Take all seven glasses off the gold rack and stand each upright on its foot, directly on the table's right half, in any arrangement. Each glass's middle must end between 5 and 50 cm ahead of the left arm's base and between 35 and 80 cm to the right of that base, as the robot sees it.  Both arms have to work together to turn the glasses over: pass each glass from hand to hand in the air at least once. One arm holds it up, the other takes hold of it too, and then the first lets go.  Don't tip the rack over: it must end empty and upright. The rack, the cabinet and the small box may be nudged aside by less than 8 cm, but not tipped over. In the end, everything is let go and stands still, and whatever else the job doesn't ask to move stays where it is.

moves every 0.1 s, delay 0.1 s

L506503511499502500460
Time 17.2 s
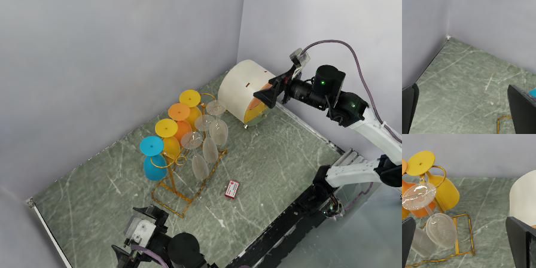C555 R548677427423511563564519575087 L450683313412510547545483588087

L512506523499504500460
L518509534498506500461
L516511534498503501489
L513508531499499502493
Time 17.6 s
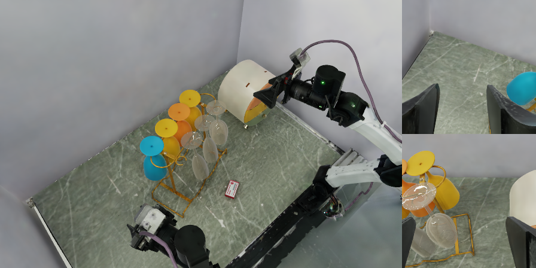C555 R548677427423511563564519575087 L456686322419512557556486582042

L506502518502496502500
L508499517504496502500
L511499519504497502500
L519502526504501502500
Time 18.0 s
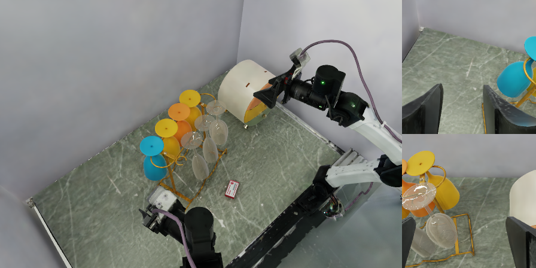C555 R548677427423511563564519575087 L461689331421513560559490580038

L515502522503501502500
L515504521503500502500
L519503520504500503500
L527503525504503504500
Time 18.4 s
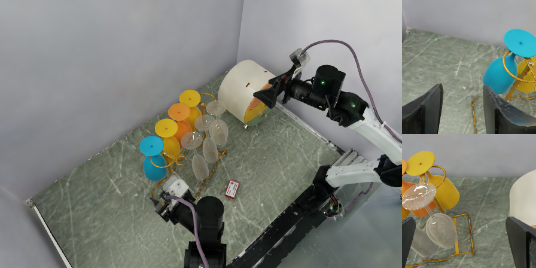C555 R548677427423511563564519575087 L467692339424512564564492577038

L520502519503502503500
L520502516503501504500
L523501514504502504500
L532505518504504505500
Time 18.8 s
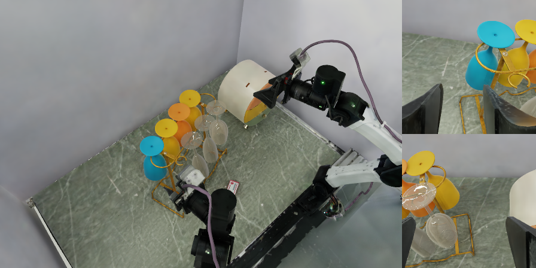C555 R548677427423511563564519575087 L475695348428509569569495572038

L523501512504502504500
L521502514505502504500
L522503516506503504500
L529508521506505505500
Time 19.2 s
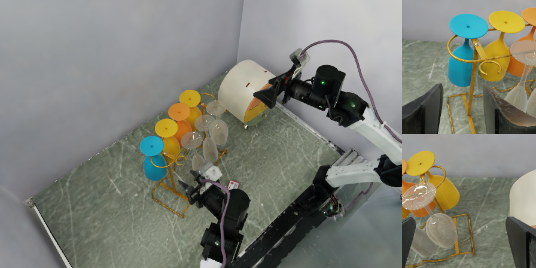C555 R548677427423511563564519575087 L484699354433505574574498567038

L522504516506504504500
L518504518507504503500
L514502517509504502500
L515503520509506502500
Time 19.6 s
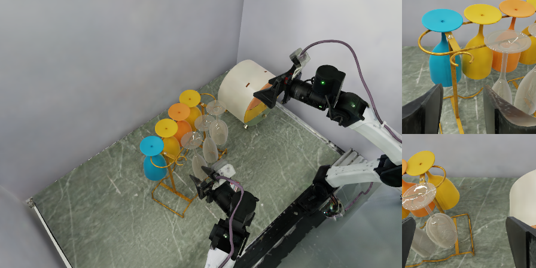C555 R548677427423511563564519575087 L491703360437500577577501563038

L516505520508507502500
L515501517508507502500
L512499513508507501500
L509498511507506500500
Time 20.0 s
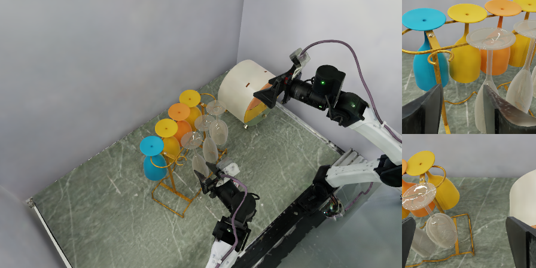C555 R548677427423511563564519575087 L494707366440495579580500561038

L508499510506506500500
L506499510505505501500
L506501509504505501500
L505502509504505501500
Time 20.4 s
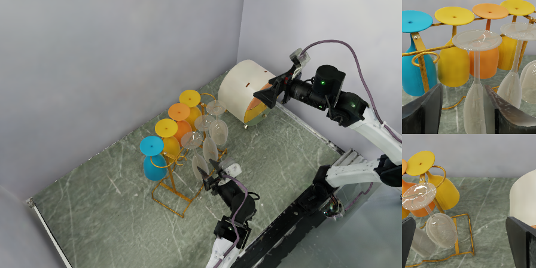C555 R548677427423511563564519575087 L497708370443492582582498557038

L504502508504504501500
L502500506503503501500
L500499504503502501500
L499497502
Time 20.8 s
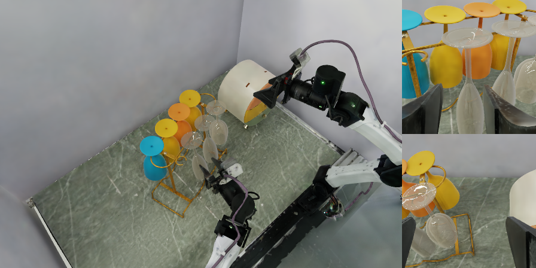C555 R548677427423511563564519575087 L499709372446490583584497554038

L498497501
L499498501
hold
hold
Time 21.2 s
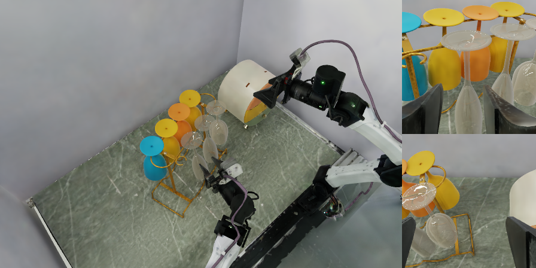C555 R548677427423511563564519575087 L498709372446489583584496554038

hold
hold
hold
hold
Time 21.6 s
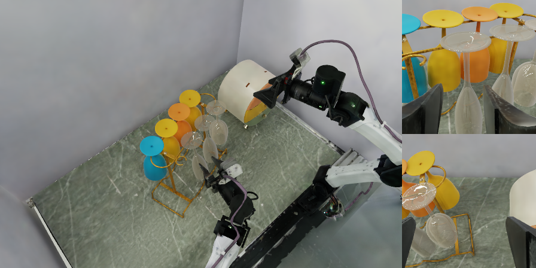C555 R548677427423511563564519575087 L498708373447488584585496553038

L496508508
L492516516
L488523525
L489526529500501498500
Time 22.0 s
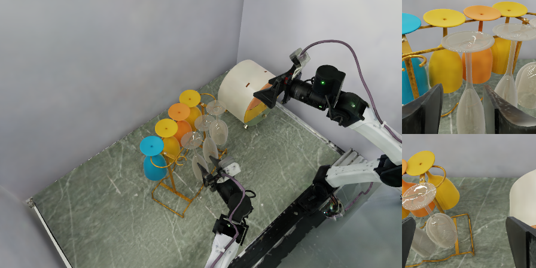C555 R548677427423511563564519575087 L496711375446488583584498555038

L491520529503502497500
L492513526505503496500
L496506519505503496500
L496501516506503496500
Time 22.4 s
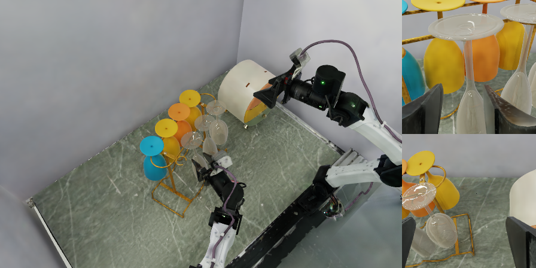C555 R548677427423511563564519575087 L491720383445491583583501555038

L497498514506502496500
L497498514505502496500
L497497512505501496500
L498492511505501496500
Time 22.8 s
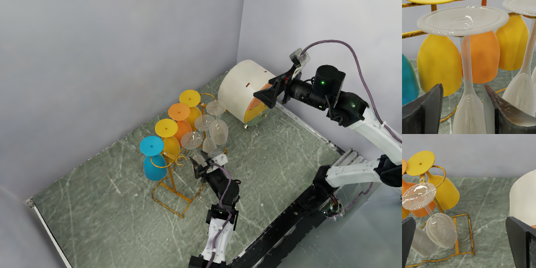C555 R548677427423511563564519575087 L490724387446491584584501554038

L498489511506501496500
L497487511506501496500
L497486512506501497500
L498485510506500497500
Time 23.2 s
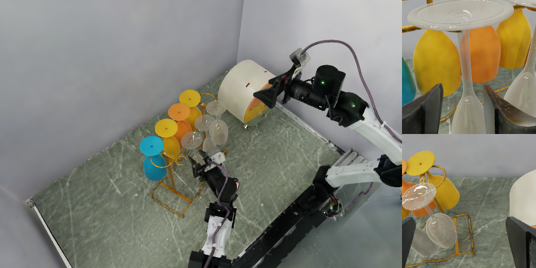C555 R548677427423511563564519575087 L488726389447492584585501553038

L500484508506500497490
L501484506506500497490
L501483504507500496492
L501483504507500496500
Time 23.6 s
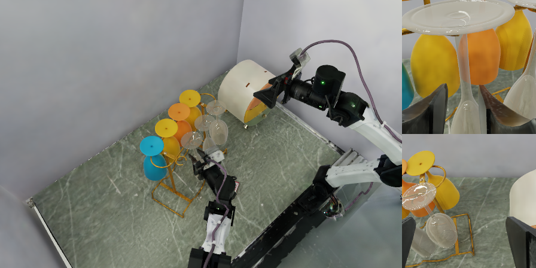C555 R548677427423511563564519575087 L488726391447492585585501553028

L500483504506500496500
L500485503506500497500
L500491501503500498500
L500498500501500499490
